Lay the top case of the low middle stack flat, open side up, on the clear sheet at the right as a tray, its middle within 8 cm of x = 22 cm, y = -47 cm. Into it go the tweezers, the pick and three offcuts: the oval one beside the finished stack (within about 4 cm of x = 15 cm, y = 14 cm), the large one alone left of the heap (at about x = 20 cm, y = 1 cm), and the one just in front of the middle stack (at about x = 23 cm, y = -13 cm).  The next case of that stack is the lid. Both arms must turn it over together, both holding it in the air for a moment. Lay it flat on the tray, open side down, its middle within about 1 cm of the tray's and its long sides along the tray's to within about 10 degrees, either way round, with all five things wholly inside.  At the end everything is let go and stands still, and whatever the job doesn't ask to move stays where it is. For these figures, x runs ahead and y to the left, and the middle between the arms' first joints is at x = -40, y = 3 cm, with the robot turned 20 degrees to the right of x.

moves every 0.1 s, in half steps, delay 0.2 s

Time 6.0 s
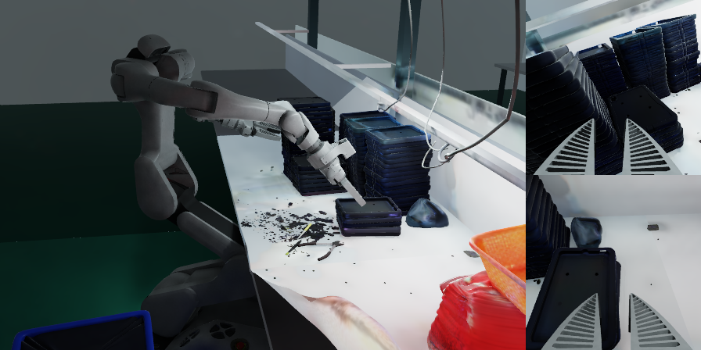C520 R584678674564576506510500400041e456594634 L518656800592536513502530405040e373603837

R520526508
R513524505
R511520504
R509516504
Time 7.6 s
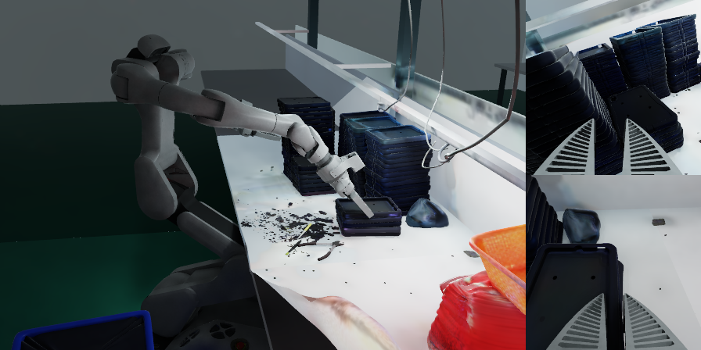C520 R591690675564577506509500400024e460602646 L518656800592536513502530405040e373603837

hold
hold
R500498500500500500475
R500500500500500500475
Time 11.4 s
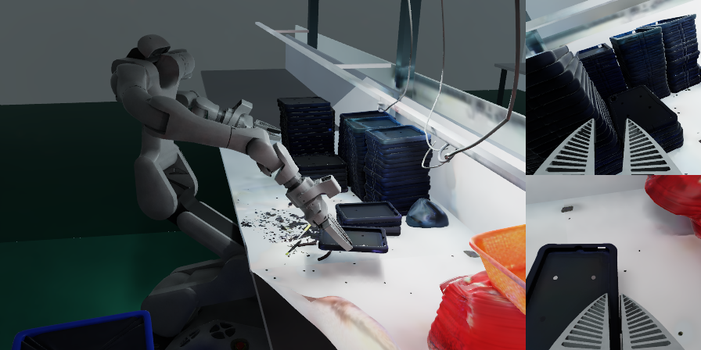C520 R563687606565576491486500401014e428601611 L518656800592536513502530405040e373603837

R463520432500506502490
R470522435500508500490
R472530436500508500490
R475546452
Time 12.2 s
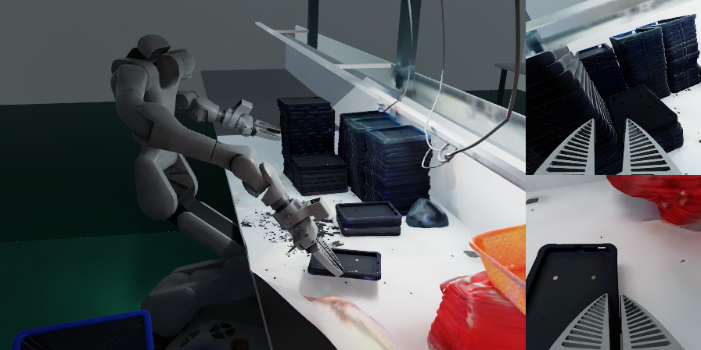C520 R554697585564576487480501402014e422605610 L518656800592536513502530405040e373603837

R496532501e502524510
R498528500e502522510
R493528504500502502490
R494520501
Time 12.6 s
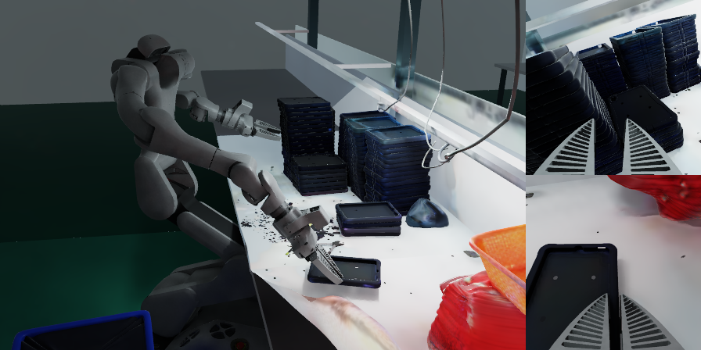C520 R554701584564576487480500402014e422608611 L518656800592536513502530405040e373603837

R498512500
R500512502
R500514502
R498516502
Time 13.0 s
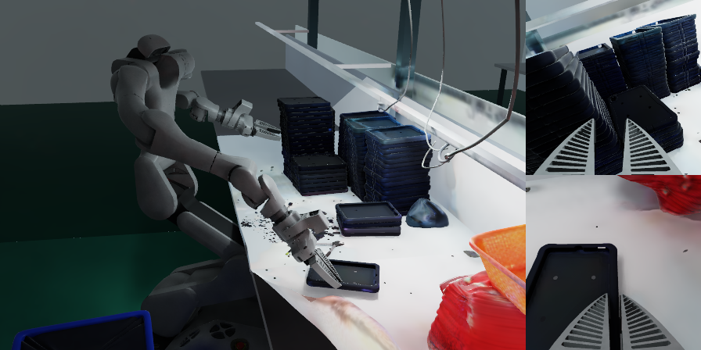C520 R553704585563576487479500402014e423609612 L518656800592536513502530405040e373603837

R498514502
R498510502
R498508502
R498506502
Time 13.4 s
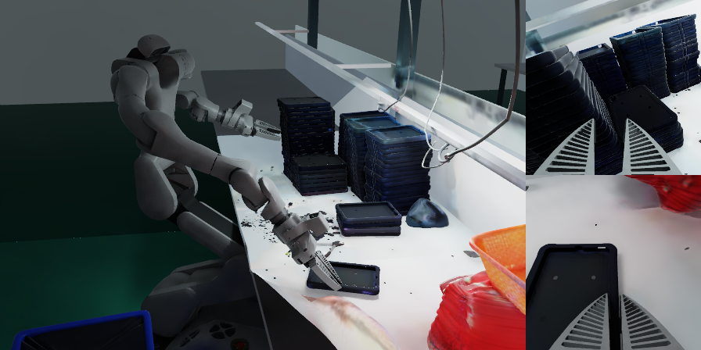C520 R554705585563576486479500402014e423610612 L518656800592536513502530405040e373603837

R498506500
R498504500
R498504502
R498504502
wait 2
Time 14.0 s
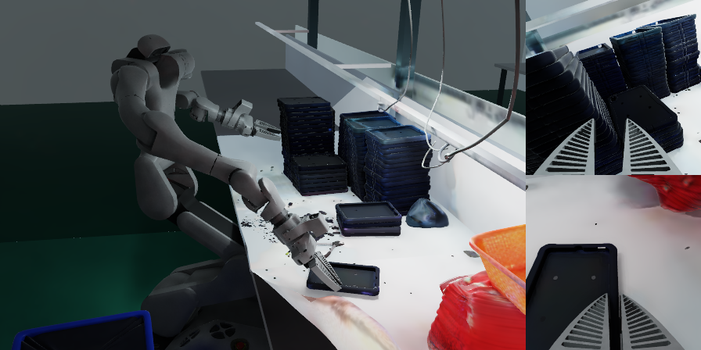C520 R553706585563576486479500402014e423610612 L518656800592536513502530405040e373603837

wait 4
R500500500500500500523
R500500500500500500523
R500500500500500500520
hold
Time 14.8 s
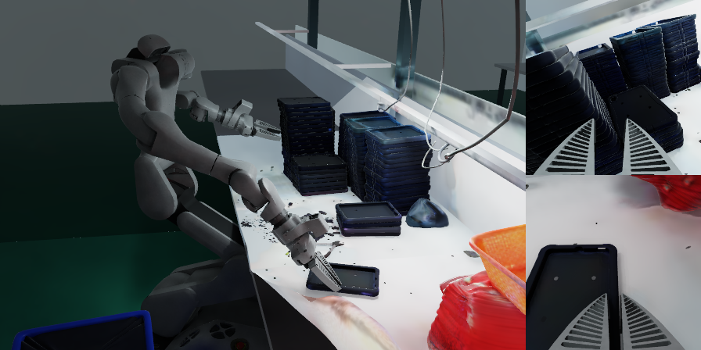C520 R553706585563576487479500402033e423611612 L518656800592536513502530405040e373603837

hold
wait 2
R496486501
R493472504500498500500
R482458512500490500487
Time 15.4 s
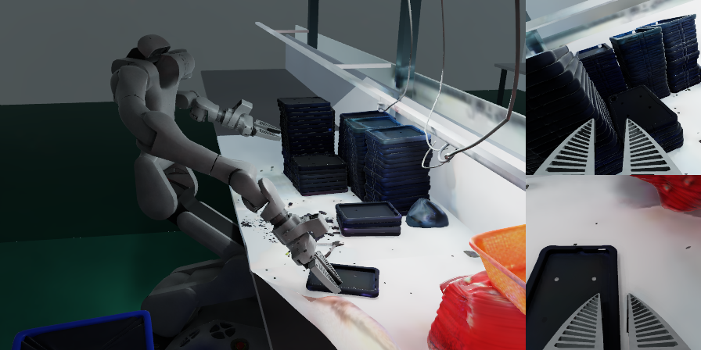C520 R553706586563576487480500402035e422610612 L518656800592536513502530405040e373603837

R476450523500484500487
R470462539500472500494
R468476550500464500500
R465486555500464500500
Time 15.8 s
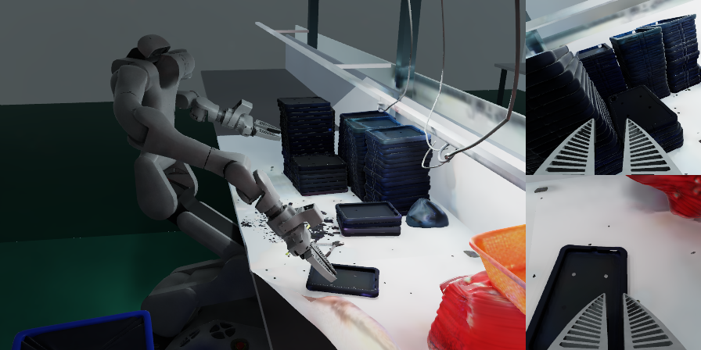C520 R549699592564576496492500400021e416606608 L518656800592536513502530405040e373603837

R467486556498464500500
R469486558500462500500
R474484559500462498500e481500496
R473486557500462498500e483504497
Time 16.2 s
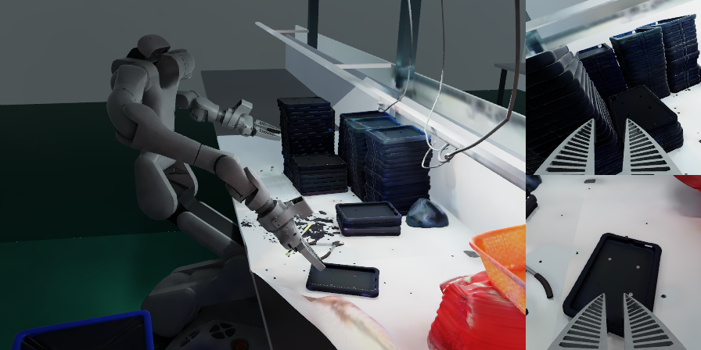C520 R541698605562577513520500402021e410603606 L518656800592536513502530405040e373603837

R464496563500462500500
R464498561500462502500
R468492562500460500500
R474486559500462498500
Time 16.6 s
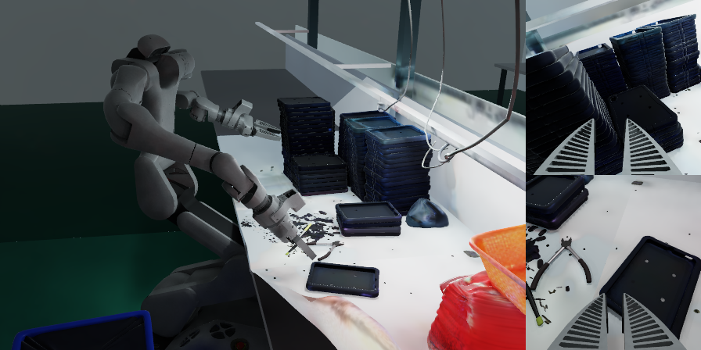C520 R535697616557577528544500410021e408603605 L518656800592536513502530405040e373603837

R474486561500462500500
R474488561500460500500
R475488563500460498500
R475490563500462498500
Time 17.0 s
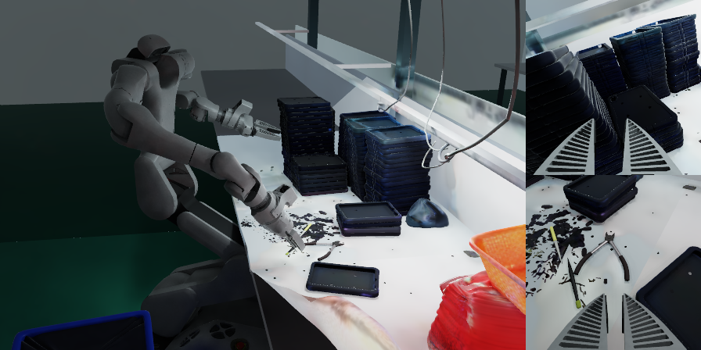C520 R528696629546578542567501426021e409603605 L518656800592536513502530405040e373603837

R475492565500462500500
R490508559502472500500e527524513
R505522550502482498500e526530517
R500530539500490500500
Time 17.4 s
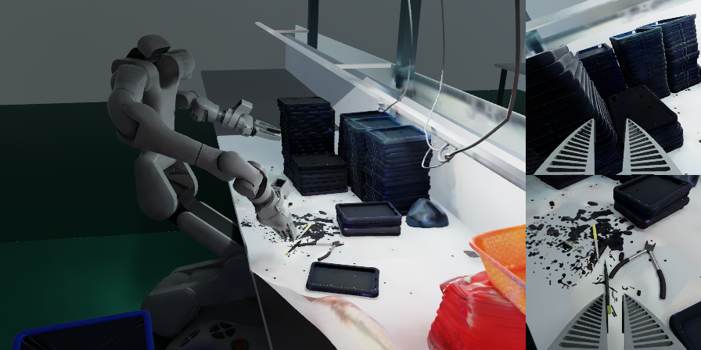C520 R523695642533578554585500448021e413604607 L518656800592536513502530405040e373603837

R504528528
R510524520
R509526514
R509520512
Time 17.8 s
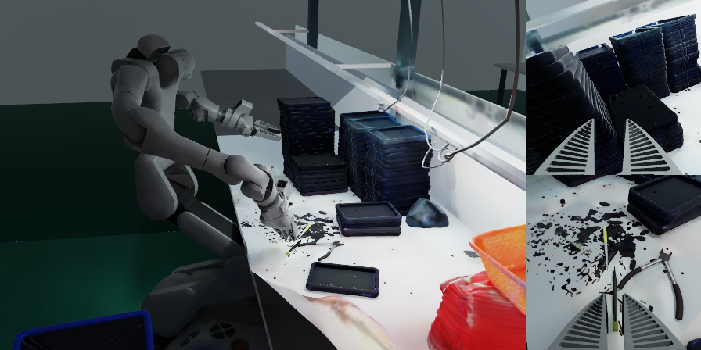C520 R523700649530578555588500452021e416607609 L518656800592536513502530405040e373603837

R508516509
R508512507
R507512505
R507510505
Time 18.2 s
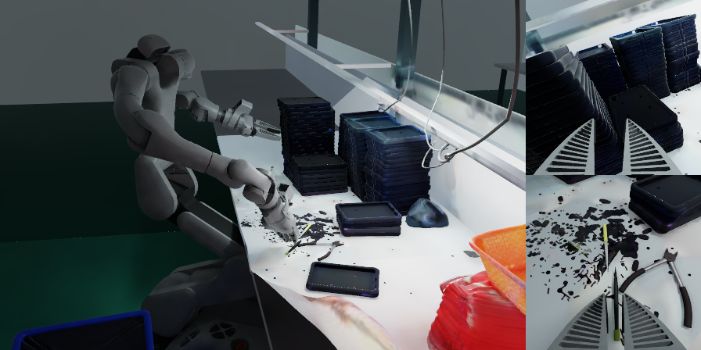C520 R524703651530578555588500452021e418609610 L518656800592536513502530405040e373603837

R507510505
R507510503
R505508503
R504506501
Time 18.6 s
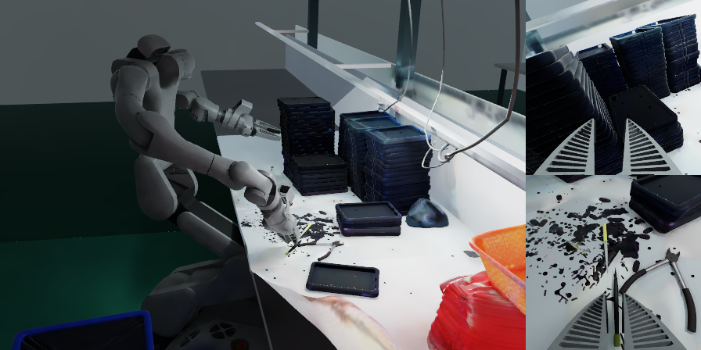C520 R525705652530578555588500452021e419610611 L518656800592536513502530405040e373603837

R504502499
R503502497
R503502497
R503502497
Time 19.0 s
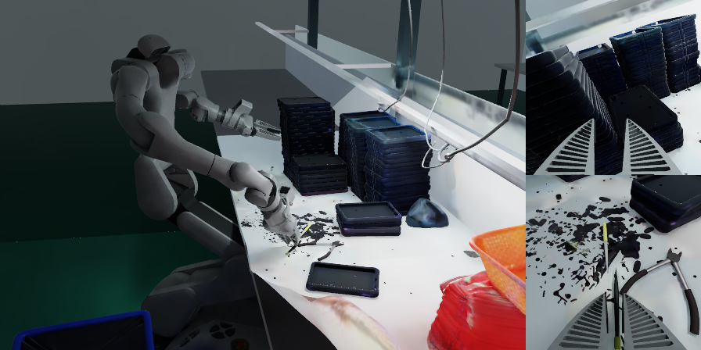C520 R525706653530578555588500452021e419610611 L518656800592536513502530405040e373603837

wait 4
R502502500
R502504500
R502506500
R502508500
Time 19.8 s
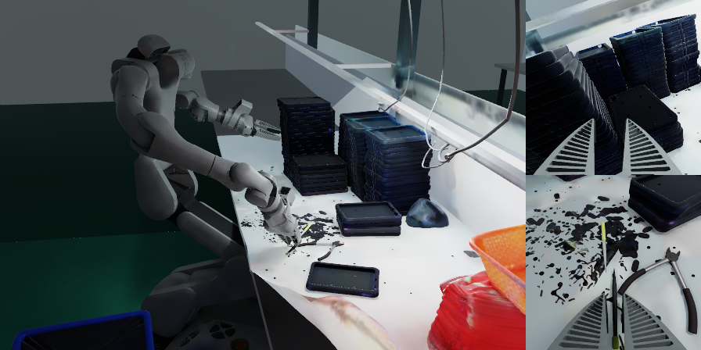C520 R526706652531578555588500452021e419611611 L518656800592536513502530405040e373603837

R500508500
R498506500
R500504500
R500504500
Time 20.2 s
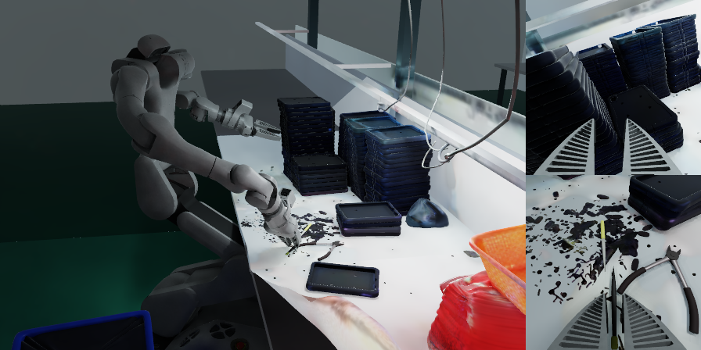C520 R526708652531578555588500452021e420611611 L518656800592536513502530405040e373603837

hold
R500504500
R502502500500500500493
R500502500500500500494
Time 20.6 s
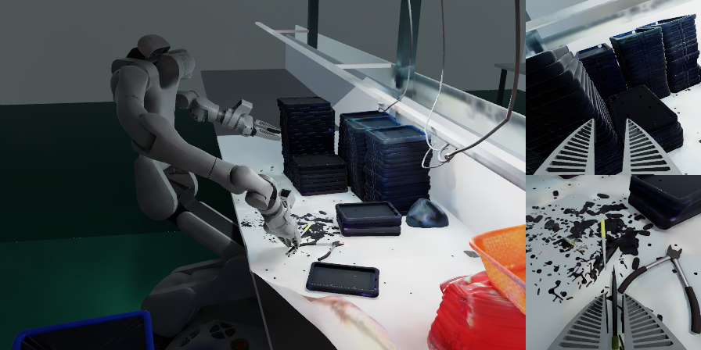C520 R526708652531578555588500452021e420612612 L518656800592536513502530405040e373603837

hold
hold
hold
hold
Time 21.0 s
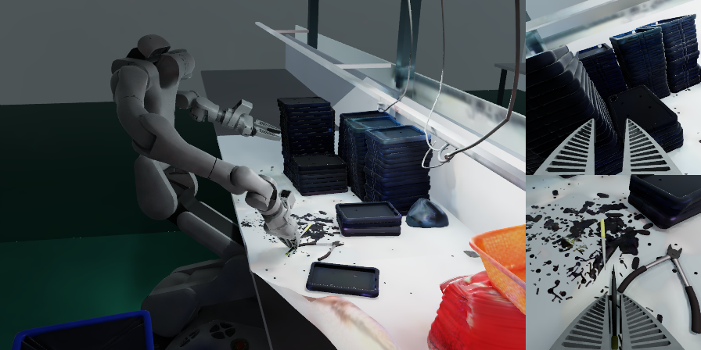C520 R526708652531578555588500452014e420612612 L518656800592536513502530405040e373603837

R500500500500500500491
R500500500500500500491
hold
hold
hold
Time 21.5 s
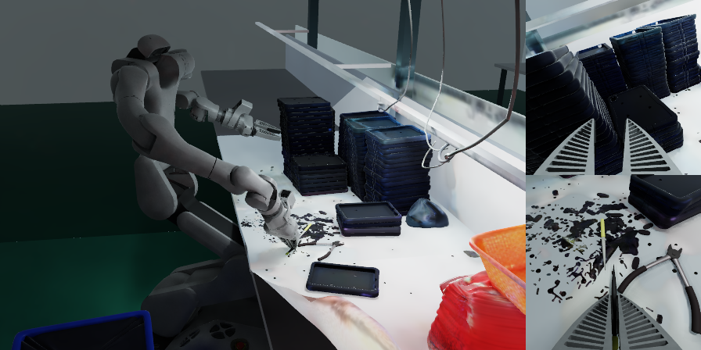C520 R526709652531578555588500452006e420612612 L518656800592536513502530405040e373603837

hold
R499494496500500500505
R496490493
R494478483
R495468477
R506458470
R515450466
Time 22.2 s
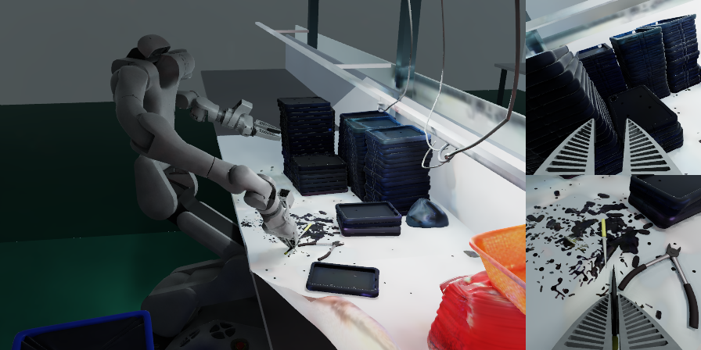C520 R525707650530578555588500452006e419611611 L518656800592536513502530405040e373603837

R523448464
R527450465
R518466480
R513480495
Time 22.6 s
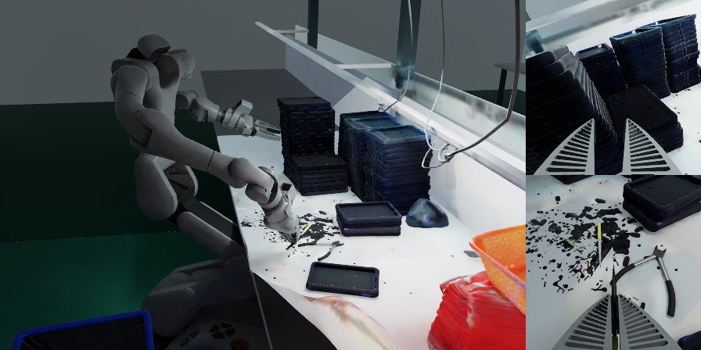C520 R526699643530578555588501452006e420608610 L518656800592536513502530405040e373603837

R506488501
R504490501
R505490503
R505490503
R504492501
R502496502
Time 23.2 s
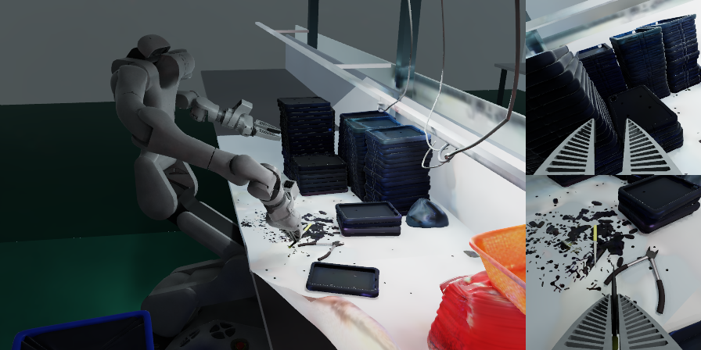C520 R528697642530578555588500452006e421607610 L518656800592536513502530405040e373603837

hold
hold
R509498486502510500500
R516498472502520500500
R519502455498530500500
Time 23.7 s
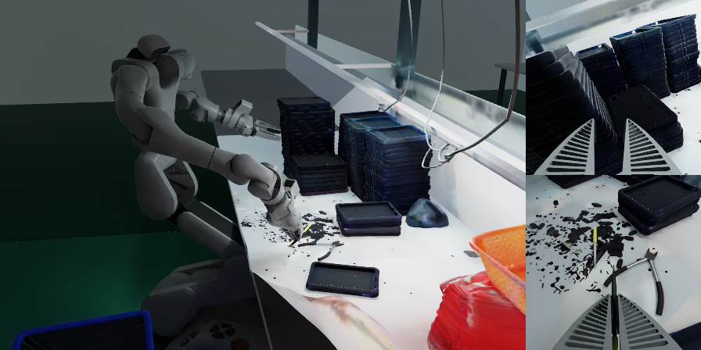C520 R529696642532577555587500450006e420607610 L518656800592536513502530405040e373603837

R518506449498536502500
R519506445500538502500
R518508443500538502500
R517508445498538502500
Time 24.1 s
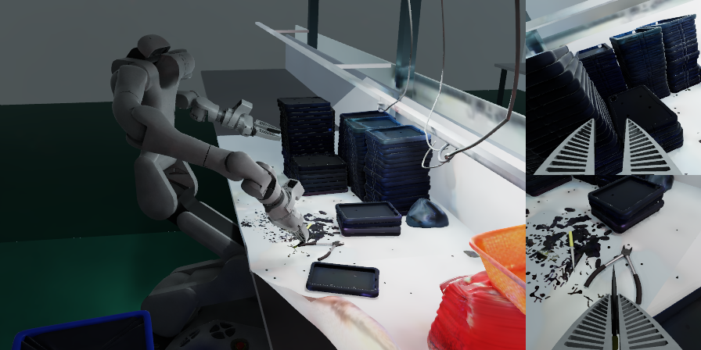C520 R534695635542577548575500434006e417606608 L518656800592536513502530405041e373603837

R515508446498538502500
R515508446498538502500
R515510444498538502500
R515510446498536502500e495516503
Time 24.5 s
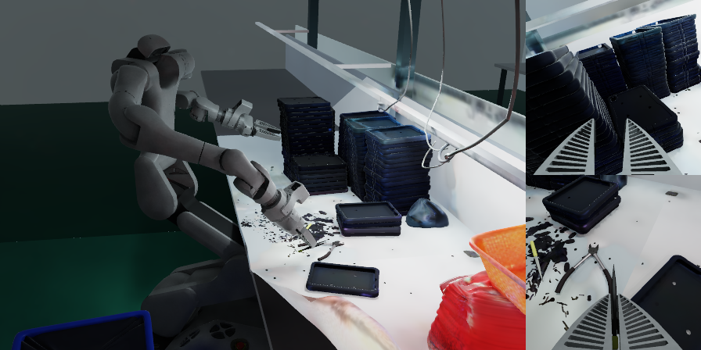C520 R540694623555577533552500415006e413606607 L518656800592536513502530405041e373603837

R515510446501536504500e497518505
R506522452501538506500
R510520451499538504500
R516512452498536502500
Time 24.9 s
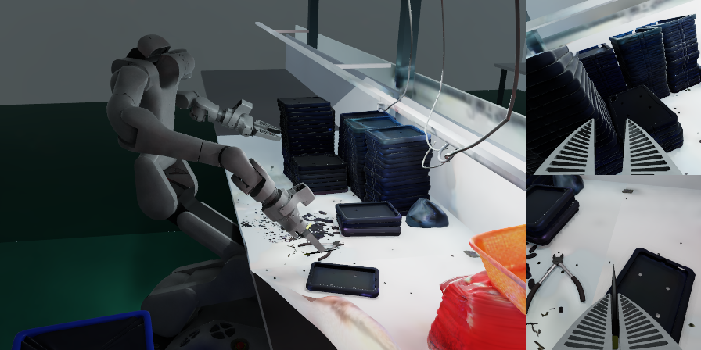C520 R545693612561577518527500404006e413607608 L518656800592536513502530405041e373603837

R514512452500534502500
R516514450500536502500
R518518449498536502500
R517532457499532504500
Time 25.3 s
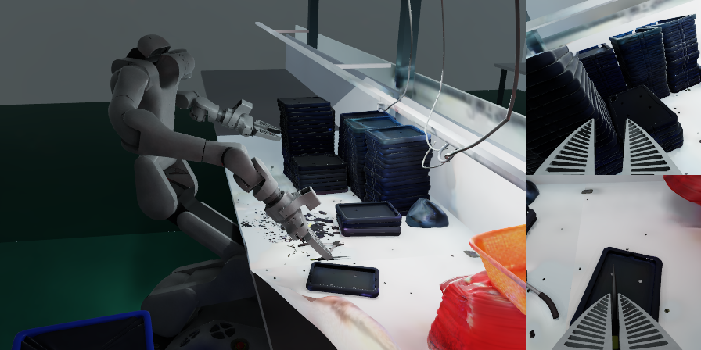C520 R549693603564577504505501400006e415609609 L518656800592536513502530405041e373603837

R513542466501526504500
R509538478500518502500
R507534486500510500500
R505534493500506500500
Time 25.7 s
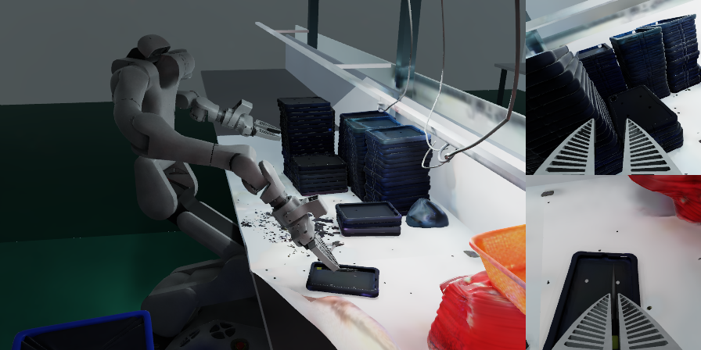C520 R554698594563577490483501401006e420613612 L518656800592536513502530405041e373603837

R501534494e510524516
R499530496498504502500e510522516
R492532502
R492528500
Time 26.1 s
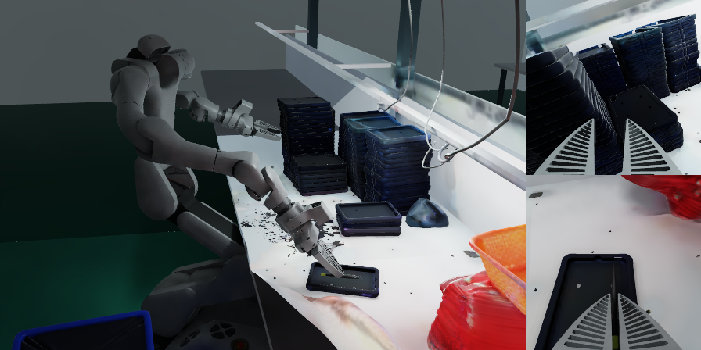C520 R556701592563576488480501402006e423616615 L518656800592536513502530405041e373603837

R493522497
R496520499
R496522501
R494522499
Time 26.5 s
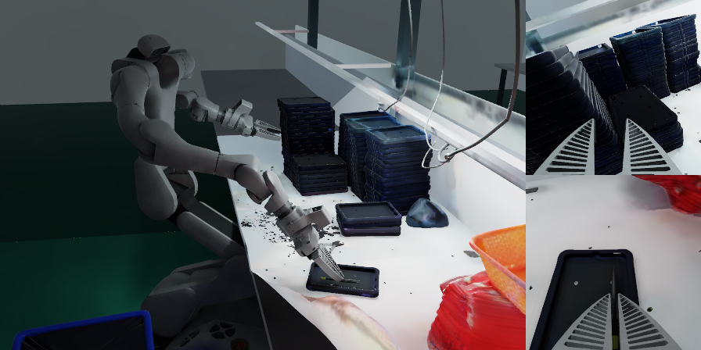C520 R556704592563577487479501402006e424617616 L518656800592536513502530405041e373603837

R494520499
R494514499
R494512501
R492510502
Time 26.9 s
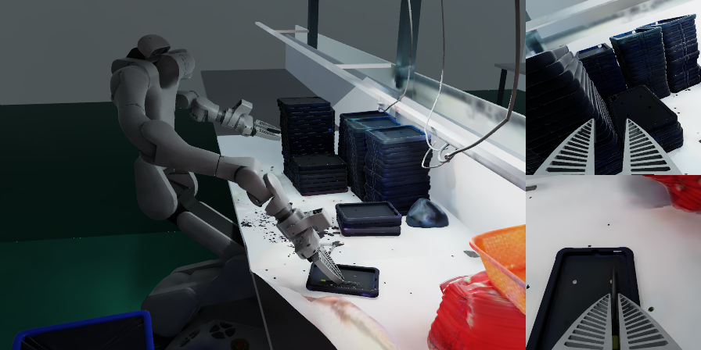C520 R556706592563577487479501402006e424618617 L518656800592536513502530405041e373603837

R492510500
R492512500
R493508497
R497504497
hold
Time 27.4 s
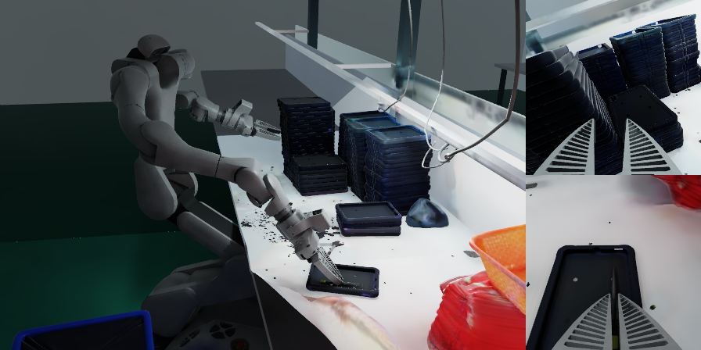C520 R556707593562577487479501402006e424618617 L518656800592536513502530405041e373603837

hold
hold
hold
R500500500500500500514
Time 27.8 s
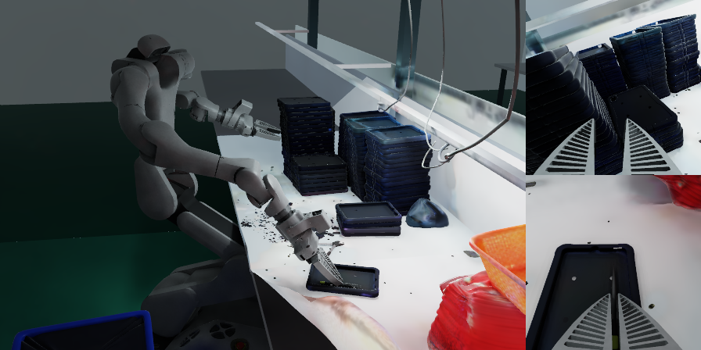C520 R555707592562577487479500402006e424618617 L518656800592536513502530405041e373603837

R500500502500500500514
R497486503500500500510
R493474504
R487460515500496502508
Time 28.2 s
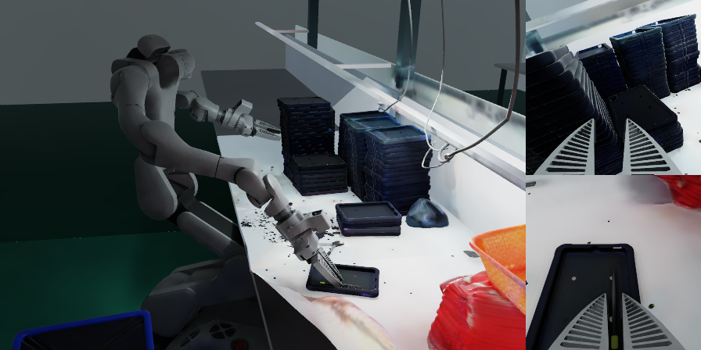C520 R555707593562577487480500402019e423618616 L518656800592536513502530405041e373603837

R487450527500492500508
R489458545498486500505
R488474558498482502500
R488484566498478502500
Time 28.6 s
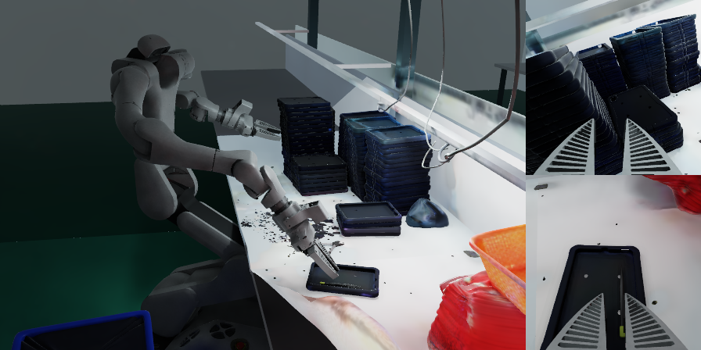C520 R552700599562578491485500401026e420615613 L518656800592536513502530405041e373603837

R488490568498478502500
R488494570498478502500e492504500
R488494570498478502500e494506501
R483500575499478504500
